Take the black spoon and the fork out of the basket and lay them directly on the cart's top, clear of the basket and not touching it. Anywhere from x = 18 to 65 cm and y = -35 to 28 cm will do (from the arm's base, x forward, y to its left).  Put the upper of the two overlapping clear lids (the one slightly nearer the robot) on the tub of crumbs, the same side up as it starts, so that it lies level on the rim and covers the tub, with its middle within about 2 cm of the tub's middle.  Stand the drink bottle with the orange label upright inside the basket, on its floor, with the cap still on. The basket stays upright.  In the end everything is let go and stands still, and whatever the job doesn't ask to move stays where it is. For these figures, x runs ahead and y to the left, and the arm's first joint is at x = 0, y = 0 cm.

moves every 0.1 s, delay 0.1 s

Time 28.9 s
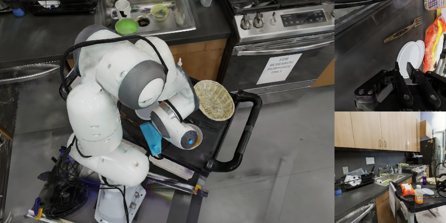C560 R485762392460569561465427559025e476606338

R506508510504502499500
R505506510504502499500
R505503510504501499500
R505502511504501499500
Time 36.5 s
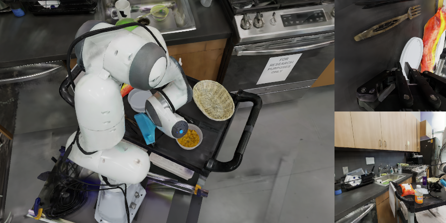C560 R479766407461567564466426557015e475610349

R500500499500500500485
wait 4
R500493499
R500487499
R500479499
R500471499
R500460499502500501490
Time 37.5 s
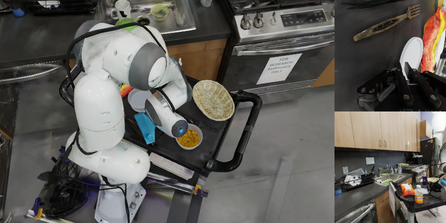C560 R479765407462567563466426558015e475609348

R499450499504500502490
R499443497506500503490
R500439494508500503487
R510446484509503503488
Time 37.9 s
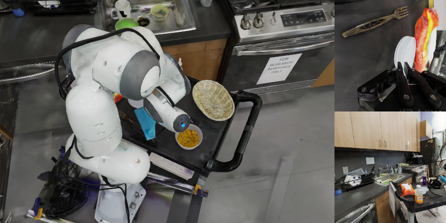C560 R479756408460567563467426558012e471606339

R519455473508506502488
R526468465508509502490
R528477461507509502490
R527483461507509502490
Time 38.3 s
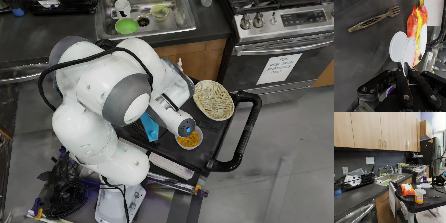C560 R486748402463564567470423557012e468603325

R525485463507508503490
R524485465508508503490
R524486467509508502490
R524486467509508502490
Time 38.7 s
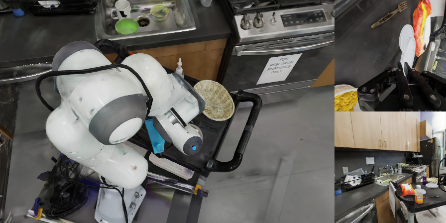C560 R496748390470564571477423559012e469602318

R524486468510508501490
R524486468510507501490
R525487468509507501490
R525489467509507501490
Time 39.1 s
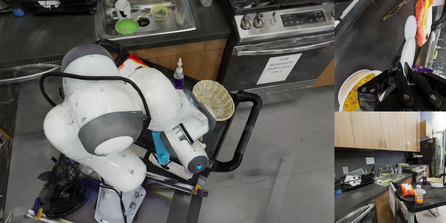C560 R505748379477561576483421559012e470602315

R527490468508507501490
R528492468508507501490
R528493469508506500490
R520493477507504500490
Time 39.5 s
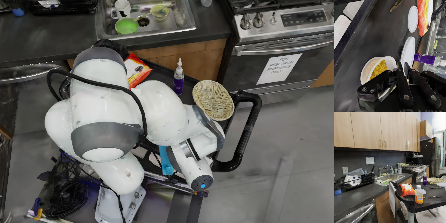C560 R514747369484559579490419558012e471603313

R516493480507503500490
R513492483506502500490
R512492484506501500490
R511491485506501500490
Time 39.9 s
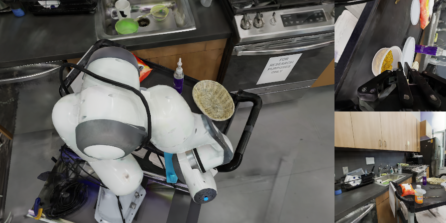C560 R520748362489558581493419558012e475603314

R507490490507500500490
R505490492507500500490
R504490493506500500490
R504490493506500500490
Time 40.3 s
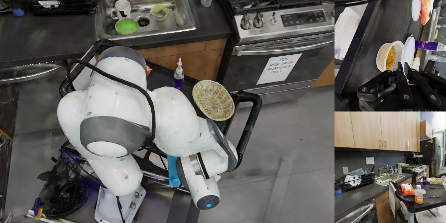C560 R524749359491557581495418557012e478604316

R504490493506500499490
R504489492506500499490
R503489492507500499490
R501489495507499499490
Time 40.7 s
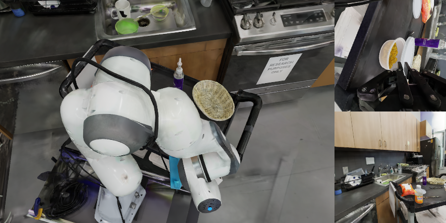C560 R526749357493557582496418557012e479604316

R499489497506499499490
R498489499506498499490
R497488500506498499490
R497488500506498499490
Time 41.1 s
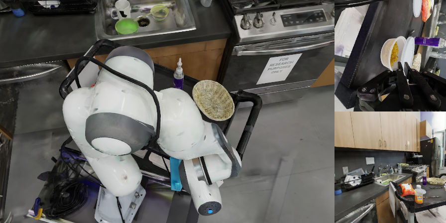C560 R526749356493557582497418557012e480605317

R497488500506498499490
R498489500505499499490
R499492500504499500490
R499494501
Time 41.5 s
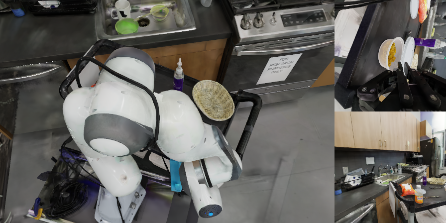C560 R526747355492554584496416554011e480605316

R500497501
hold
hold
hold
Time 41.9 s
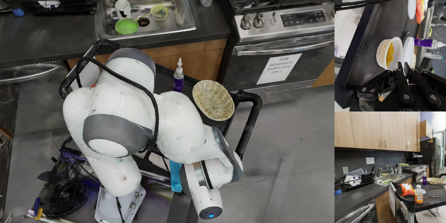C560 R526746355492552585495415552011e481605316

hold
R501506501
R501511501
R502515500
R503515500
R504516501
R505516502
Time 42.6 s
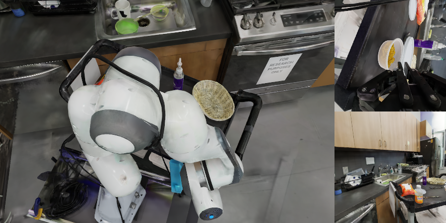C560 R525748355491552585495414552011e483606318

R505515503
R504516503
R504516503
R504515503
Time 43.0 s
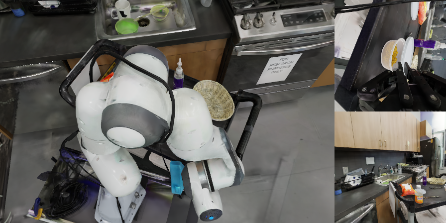C560 R525750355491552585495414552011e487607321

R504512503
R504509503
R504507503
R504506504
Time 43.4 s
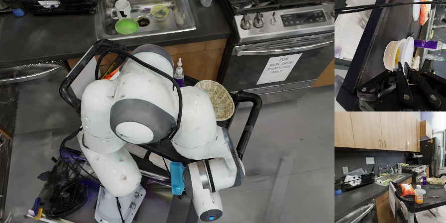C560 R525752355490552585495415552011e490608323

R504505504
R502505503
R501504501
R501503500
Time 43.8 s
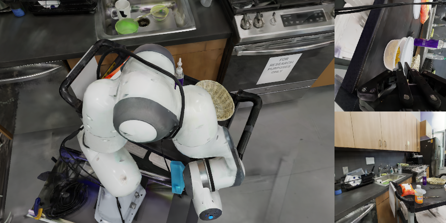C560 R526753356491552585495415552011e491609324

hold
hold
hold
hold
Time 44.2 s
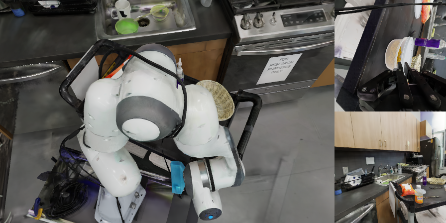C560 R526754356491552585496415552011e492609325

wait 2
R500499500500501499514
R500499500500501499513
R499499500500500500513
hold
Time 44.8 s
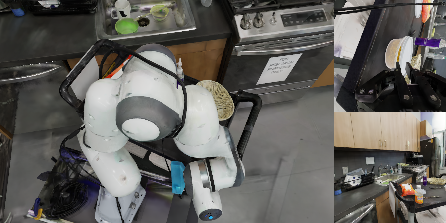C560 R527754355492552585495415552022e492609325

hold
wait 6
R500497493
R501495487
R501484485
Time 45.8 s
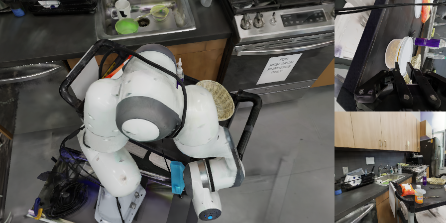C560 R526754355492552585496415552024e491609324

R502473485
R503454490500501500540
R503438494499502499540
R502428503500503499540
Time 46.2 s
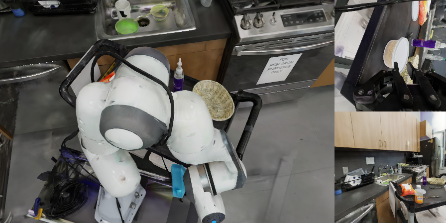C560 R526748351489553584495415553032e484606317

R502421511501504498540
R502431513502504497540
R500445512501504497531
R497469508499503498522
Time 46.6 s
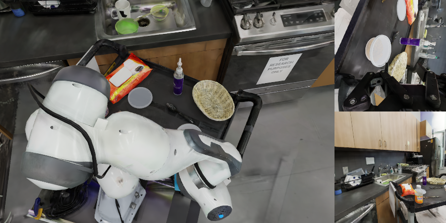C560 R527728353490552585495414552071e456603301

R496487504498502500512
R496499501
R497504499497500502500
R499506498497500502500
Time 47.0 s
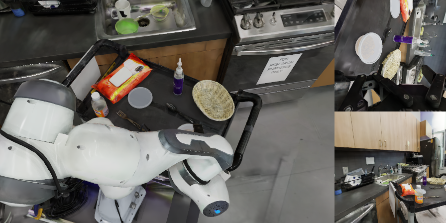C560 R527721355493551586494414550088e444606295

R500506498497500502500
R500504498
R500503499
R500502499
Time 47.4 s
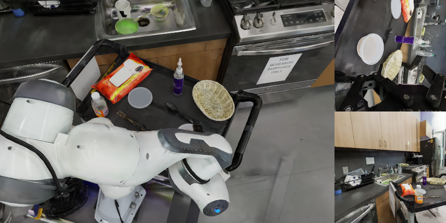C560 R527722354493552585495415552088e443606295

hold
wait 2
R499502503499498500500e503499501
R494503509496494501500e506499501
R487506520493488503500e510498501
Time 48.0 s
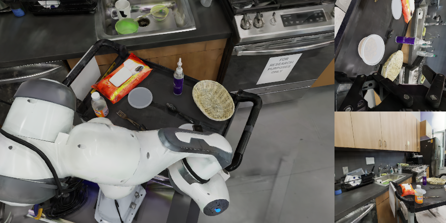C560 R526722354492553584495415553088e444606296

R479508531488482504500e515497501
R471510541483476504500e520496503
R463511548479471503500e523496506
R456512553475467501500e525495509
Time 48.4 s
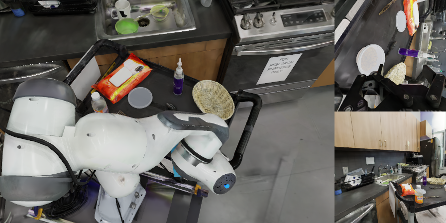C560 R518725363475562574488422562088e447605296

R448512556473464497500e527495512
R441511557472463492500e526494515
R434509557473462488500e523495517
R427506556476462483500e520495519
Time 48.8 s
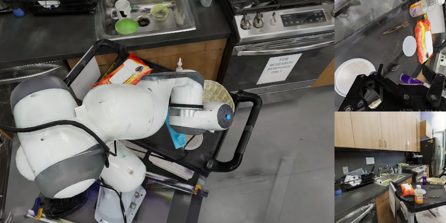C560 R501728380456580540460442571088e453604298

R420503554480462480500e516495520
R413500550485463477500e513496520
R406498544490464476500e509496519
R402497536495466477500e506497517
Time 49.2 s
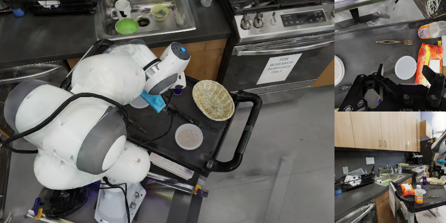C560 R476729397466594505424470557088e457603302

R401495526499468479500e504497515
R404495517502471482500e502498513
R412495509504474485500e501498511
R424495502504478488500e500499510
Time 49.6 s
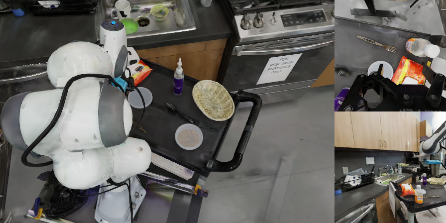C560 R444727405489599497404491528088e458603304

R441497499504483491500e499499508
R462498499502489495500e499499507
R482500500501494497500e499499507
R495501501
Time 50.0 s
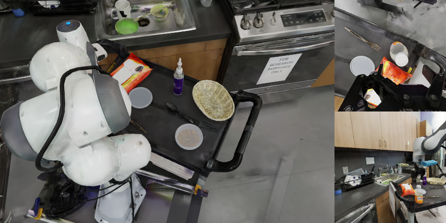C560 R425725404499600501400499510088e458603305

R501502502
R501502501
R501502501
R501502501
